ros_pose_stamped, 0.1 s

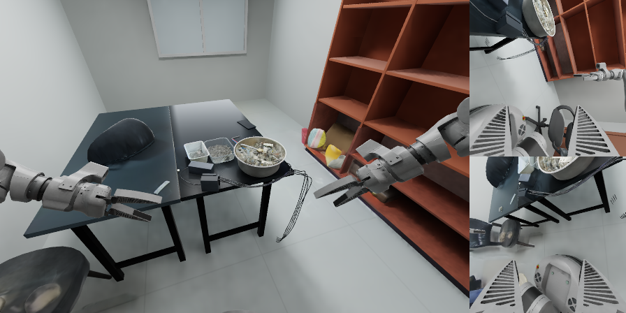R 456 -272 207, 8 65 -76, 26 -75 -61, 119. L 407 262 218, 13 -87 -48, -17 -50 85, 119. Base. Camera 52 23 669, 81 0 -59, 0 -100 0
right_pose: {position: {x: 0.4560, y: -0.2718, z: 0.2072}, orientation: {x: -0.931, y: -0.112, z: -0.083, w: 0.339}}
right_gripper: {position: 0.1191}
left_pose: {position: {x: 0.4069, y: 0.2625, z: 0.2179}, orientation: {x: 0.860, y: -0.042, z: 0.099, w: 0.499}}
left_gripper: {position: 0.1192}
base: {forward: 0.0000, left: 0.0000, turn_left: 0.000}

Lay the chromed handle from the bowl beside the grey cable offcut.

right_pose: {position: {x: 0.4560, y: -0.2718, z: 0.2072}, orientation: {x: -0.930, y: -0.112, z: -0.083, w: 0.339}}
left_pose: {position: {x: 0.4069, y: 0.2626, z: 0.2178}, orientation: {x: 0.860, y: -0.043, z: 0.100, w: 0.498}}
base: {forward: 0.0035, left: -0.0008, turn_left: 0.007}
